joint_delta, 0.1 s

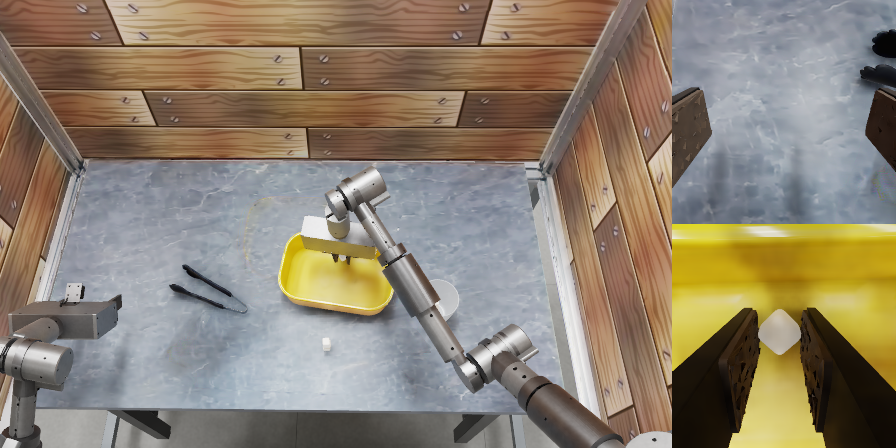R joints 154 -115 -85 -54 0 101 42, 524 -42 42, 14 -4 -99, -18 -98 1, 20. L joints 93 113 -87 -137 7 94 -11, 373 437 146, 59 -1 -81, 0 -100 1, 78. Camera -34 -44 1188, 49 1 -87, 1 -100 -1

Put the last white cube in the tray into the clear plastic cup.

R483512506407514586481495 L502499495501496498503500
